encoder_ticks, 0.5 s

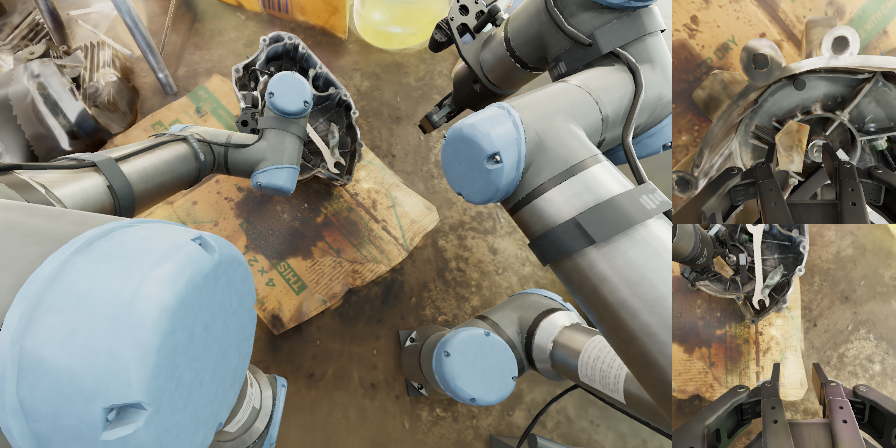R joints -70 -65 -117 -69 93 -16, 410 -241 326, 30 15 -94, 57 -82 5, 33. L joints -104 -105 -118 -32 103 -98, 527 53 89, 30 15 -94, 95 -11 28, 48. Camera 54 -18 755, 37 -7 -93, -9 -100 3
1250,1310,714,1267,3101,1868,33,866,849,702,1688,3215,937,48

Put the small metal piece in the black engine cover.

1250,1310,714,1267,3101,1868,33,918,944,805,1479,3190,1004,48
